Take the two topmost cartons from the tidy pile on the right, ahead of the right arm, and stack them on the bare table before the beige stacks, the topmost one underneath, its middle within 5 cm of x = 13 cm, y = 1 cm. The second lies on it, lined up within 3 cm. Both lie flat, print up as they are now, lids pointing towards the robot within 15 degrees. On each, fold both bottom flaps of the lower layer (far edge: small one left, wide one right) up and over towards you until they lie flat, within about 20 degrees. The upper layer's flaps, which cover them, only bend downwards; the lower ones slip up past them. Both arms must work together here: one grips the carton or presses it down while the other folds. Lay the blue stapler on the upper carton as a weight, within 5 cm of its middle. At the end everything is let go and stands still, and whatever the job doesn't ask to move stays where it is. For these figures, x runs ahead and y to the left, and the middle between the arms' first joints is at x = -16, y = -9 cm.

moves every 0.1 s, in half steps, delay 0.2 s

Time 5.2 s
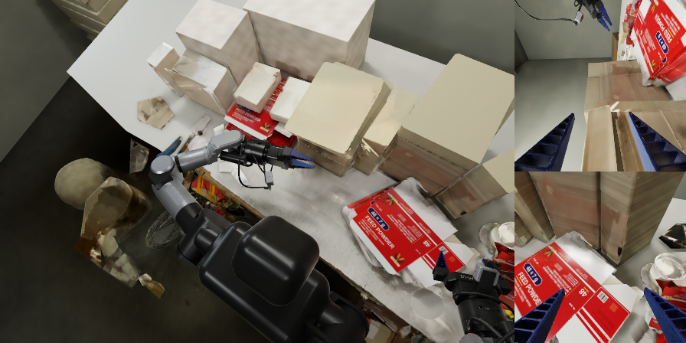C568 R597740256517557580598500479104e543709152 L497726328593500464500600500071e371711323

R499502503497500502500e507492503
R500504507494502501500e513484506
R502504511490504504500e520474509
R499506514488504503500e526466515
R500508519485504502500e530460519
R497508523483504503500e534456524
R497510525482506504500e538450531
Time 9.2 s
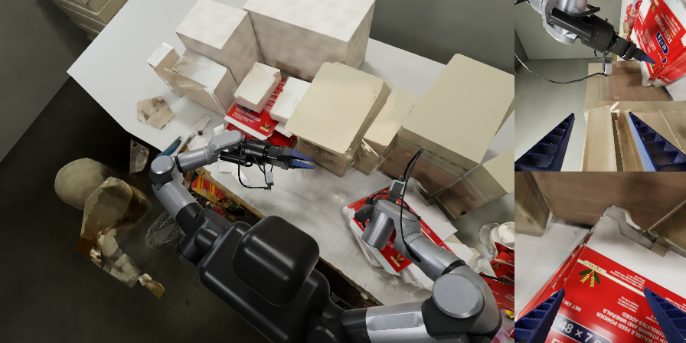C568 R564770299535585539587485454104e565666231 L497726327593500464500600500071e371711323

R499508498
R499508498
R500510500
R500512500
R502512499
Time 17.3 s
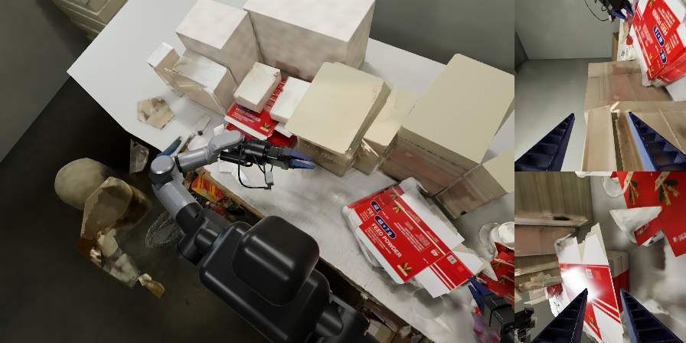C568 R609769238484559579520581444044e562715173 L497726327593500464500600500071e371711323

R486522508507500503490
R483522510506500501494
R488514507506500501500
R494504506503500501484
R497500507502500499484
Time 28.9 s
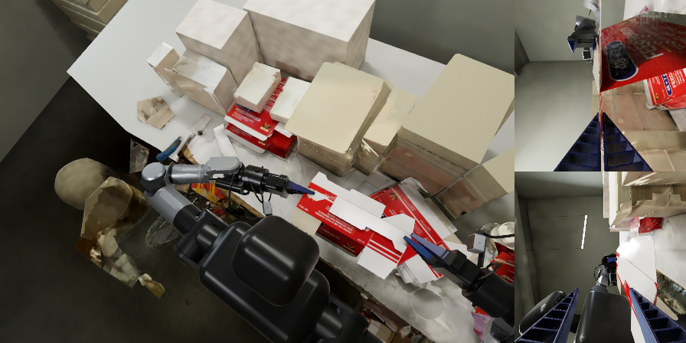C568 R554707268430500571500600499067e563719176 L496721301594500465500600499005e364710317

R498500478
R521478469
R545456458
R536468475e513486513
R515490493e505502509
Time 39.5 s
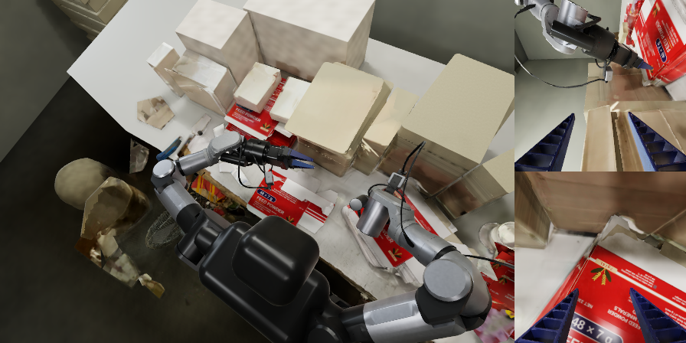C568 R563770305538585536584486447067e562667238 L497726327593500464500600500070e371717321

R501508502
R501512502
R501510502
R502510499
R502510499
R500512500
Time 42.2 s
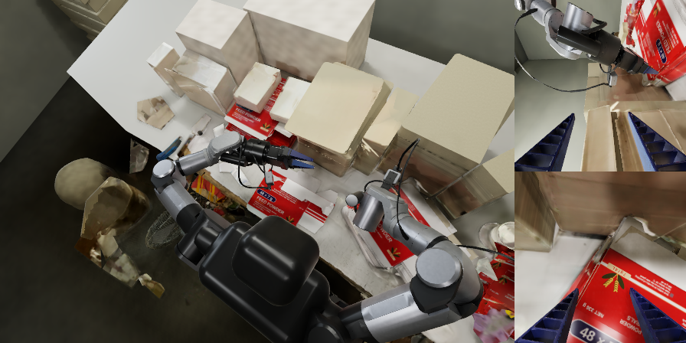C568 R561774310537585536584486447067e561670243 L497726327593500464500600500070e371717321

hold
hold
hold
hold
R505498497
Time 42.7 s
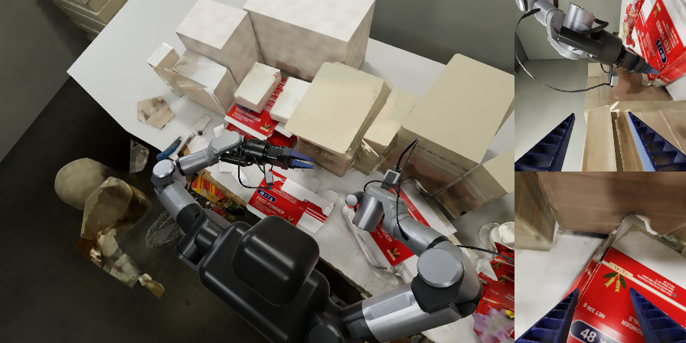C568 R561775310537586536584486447067e562671243 L497726327593500464500600500070e371717321

R509498492
R510500482
R511500477
R510500475
R510500475
R510502475
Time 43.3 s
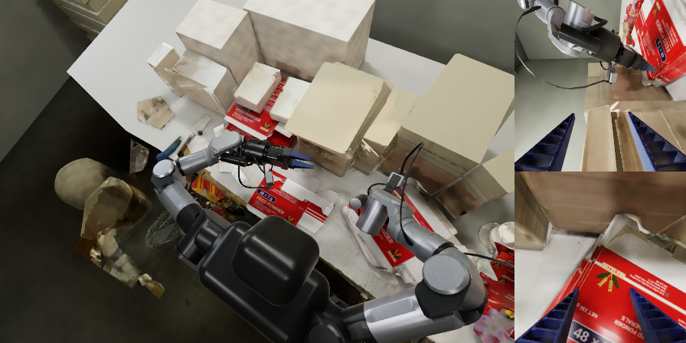C568 R564774306538585536583486447067e563671239 L497726327593500464500600500070e371717321

R510502475
R510502475
R510500475
R506488482
R500476493
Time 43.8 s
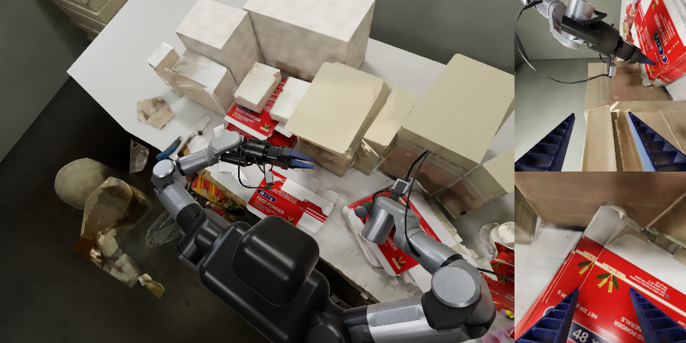C568 R567774301538585536583486447067e566670233 L497726327593500464500600500070e371717321

R493458476500500500483
R487446456500500500483
R484450439500498500490
R485456434
R488476458
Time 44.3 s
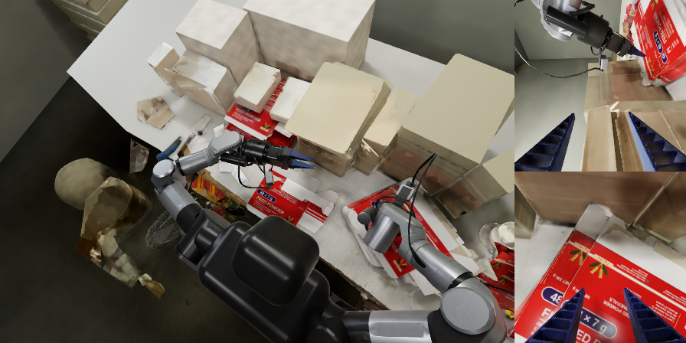C568 R567765293538585536583485446052e567666224 L497726327593500464500600500070e371717321

R494494487
hold
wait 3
R505498497500502500500e500500496
R526490493499506498500e502500487
R556480489498514497500e501500476
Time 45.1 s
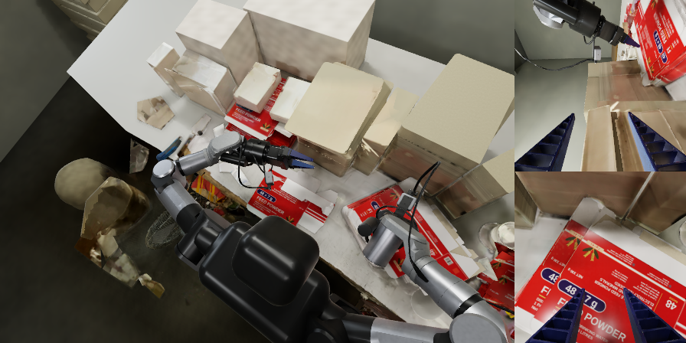C568 R566761286538585536583485447051e567665215 L497726327593500464500600500070e371717321

R585470481500522496500e501500464
R604462467498526497500e500500451
R615458450497530499500e499504442
R621458437499536503500e500512434
R617462419499538510500e498518428
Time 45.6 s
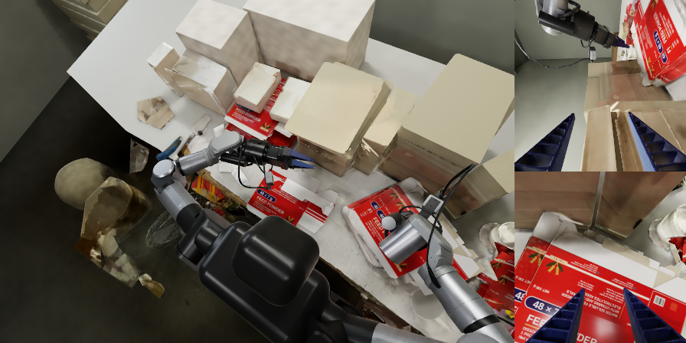C568 R584755280544585528574482435051e568665206 L497726327593500464500600500070e371717321

R607470406502536518500e496526425
R593478399506534525500e495534423
R573492394513532532500e493544424
R552506398518530536500e491552428
R534518402522524540500e489560436
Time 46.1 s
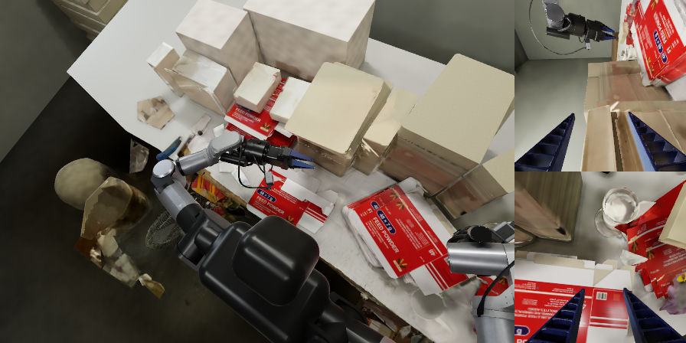C568 R609748257536592516554493416051e567672188 L497726327593500464500600500070e371717321

R515528421531516542500e491572442
R500536439538514542500e490578452
R491540451541510540500e489578462
R485540467545506536500e489580471
R483538480547504530500e488580481
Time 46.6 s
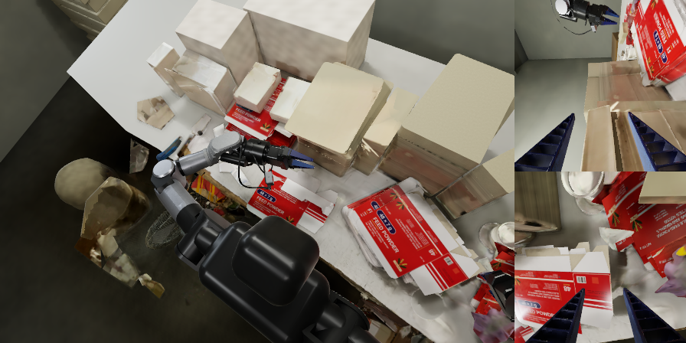C568 R614753238508594533539528412051e564687173 L497726327593500464500600500070e371717321

R480536491546504526500e489576490
R480532498544504522500e489570497
R482528502541504517500e489562502
R485524507536504513500e491554505
R488520507529504508500e493542507
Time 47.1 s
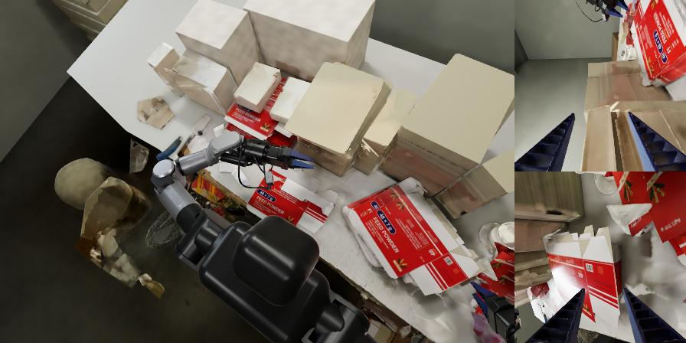C568 R608763234485569571524572435051e561708168 L497726327593500464500600500070e371717321

R493514507520502506500e494530506
R495508503511502503500e499518506
Re498506501
hold
hold
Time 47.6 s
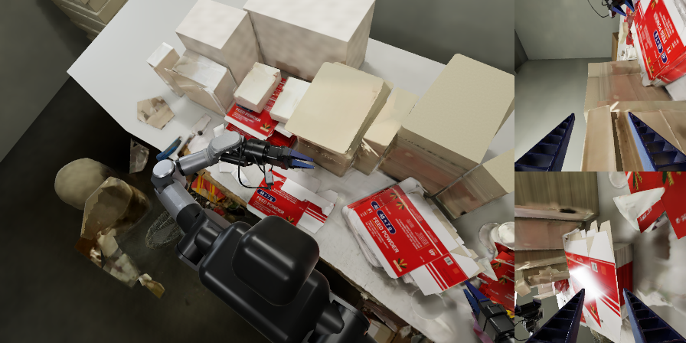C568 R605767235483553583518584450051e559717169 L497726327593500464500600500070e371717321

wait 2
R499510503503500501492
R498522504504498502492
R495530503505500504495
R498526504
R493524507504500502490
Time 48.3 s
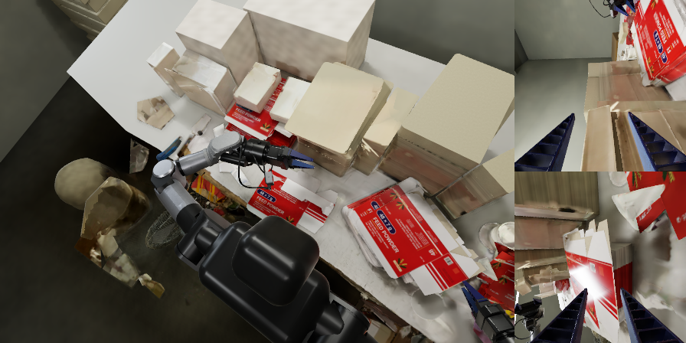C568 R605769236483551584518586452044e559719170 L497726327593500464500600500070e371717321

R490520513506500501490
R486524516506500501494
R490516511
R494510509500500500486
R495504510500500500486
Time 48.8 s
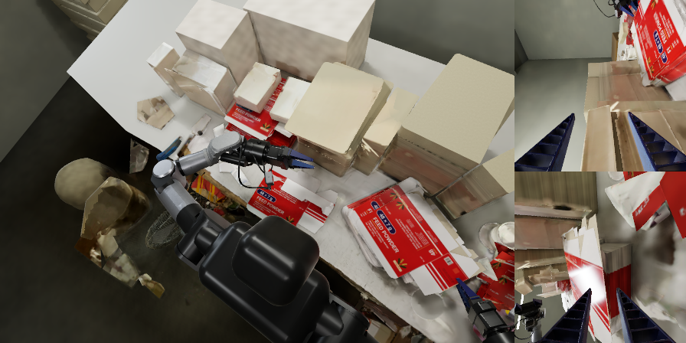C568 R603775238482547586517588456034e558723172 L497726327593500464500600500070e371717321

R494504506501500502479
R498500504500500500486
R499502503500500500486
R498502501498500501486
R497472502504500502487
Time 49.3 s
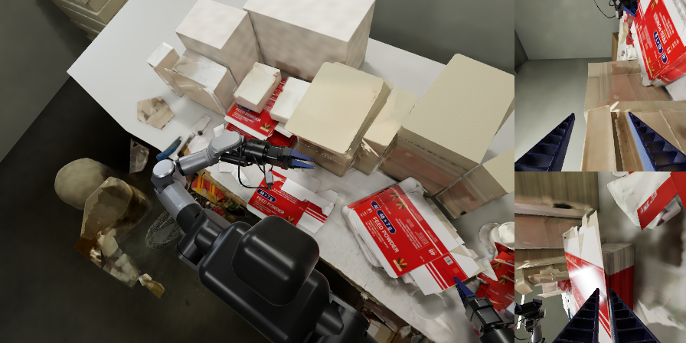C568 R602775240482546587517588456014e558724171 L497726327593500464500600500070e371717321

R496442505511498503490
R495412508518498503490
R495400510520498506489
R474412516519492507492
R457432522516486507494
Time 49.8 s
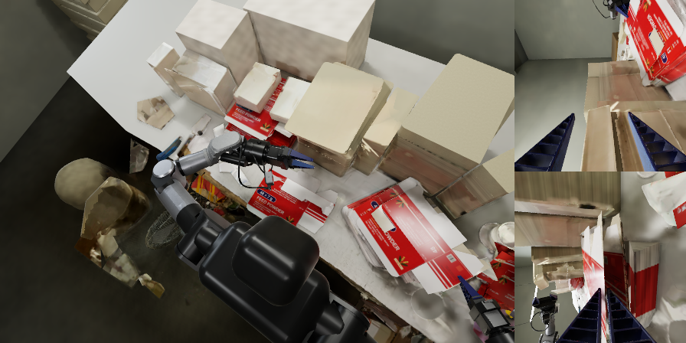C568 R601761242480537591515593465008e557722170 L497726327593500464500600500070e371717321

R433444529512478509500e496488490
R420444535513474510500e499488491
R413448534511472510500
R413448534511472510497
R416444535512472512497
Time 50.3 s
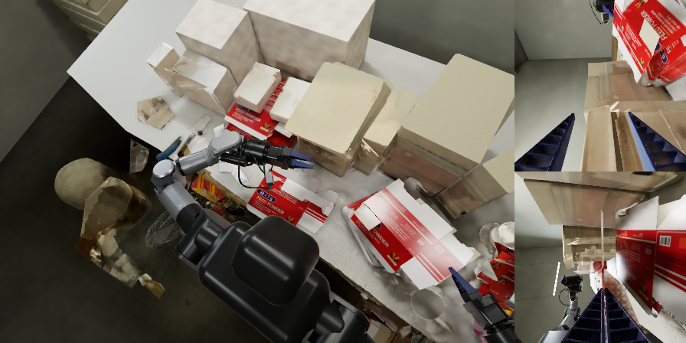C568 R587744249463522590511597481004e557719168 L497726327593500464500600500070e371717321

R416442535513472510497
R414444536512472509497
R414444536511472510497
R415442538512472512497
R416442535513474510497
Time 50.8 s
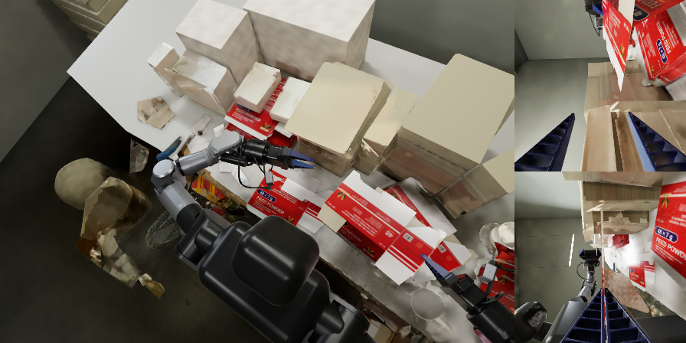C568 R565729258441509580505600493004e557720169 L497726327593500464500600500070e371717321

R450468521509484506497e509500511
R483492506503494501497
hold
hold
hold
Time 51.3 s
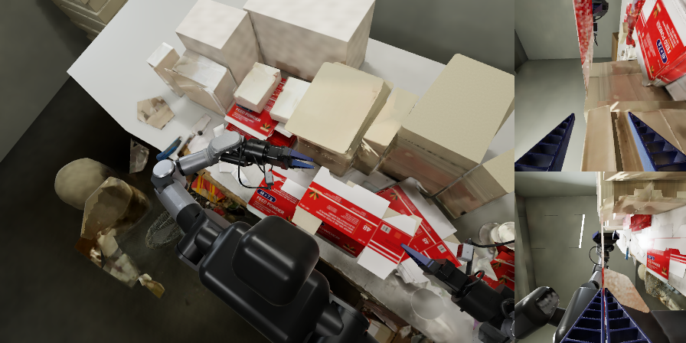C568 R553721263430500571500600500004e559721172 L497726327593500464500600500070e371717321

hold
L514500492
L526502482
L534502475499502498500
L534502475
L525508480
L517514485
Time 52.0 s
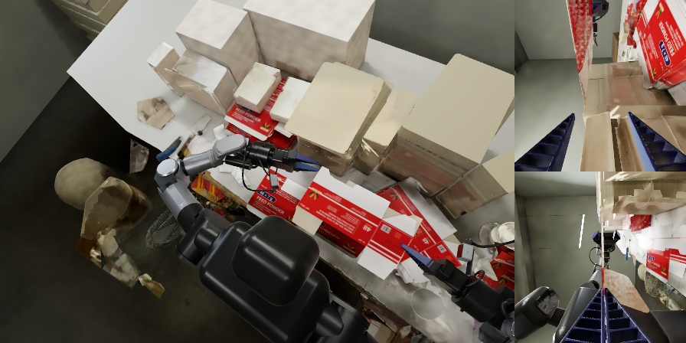C568 R553721263430500571500600500004e559721172 L502727324593500464500600500070e373719322

L509524492
L505530497
L499532498
L498532497
L494518487
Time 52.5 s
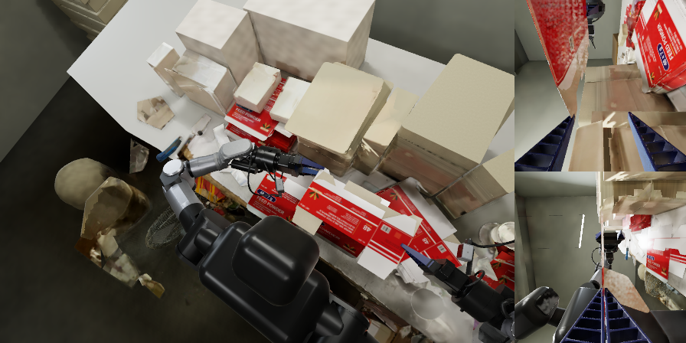C568 R553721263430500571500600500004e559721172 L505731321593499464501600500070e376723323

L492506479
L499490472
L507480470
L504466469
L498456471
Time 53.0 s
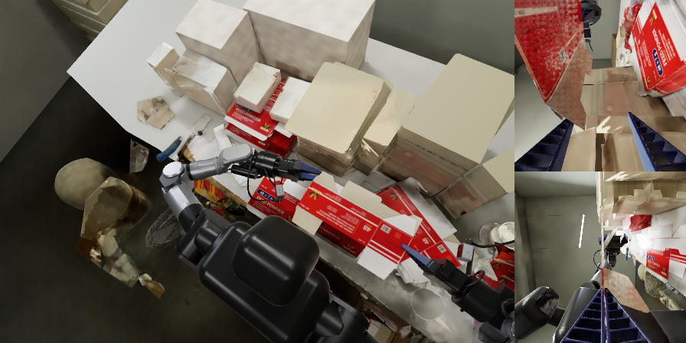C568 R553721263430500571500600500004e559721172 L505733317593500464500600500070e374724321

L482458464
L473468456
L481486469
L483498473
L481506472
